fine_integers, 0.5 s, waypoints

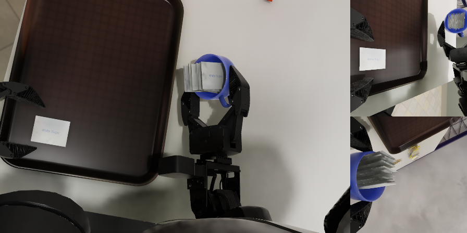R 373 -17 110, 97 22 -9, 18 -46 87, 85. L 191 259 33, 7 -82 -57, -100 -9 0, 71. Camera 88 233 875, 22 -24 -94, 23 -93 29
37291,-1697,10957,15919,11807,16619,8452,19067,25869,3293,17295,-15770,8966,7070

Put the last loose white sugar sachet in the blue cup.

37306,-1719,10979,15910,11806,16625,7004,19116,25517,869,17268,-15801,9008,5388
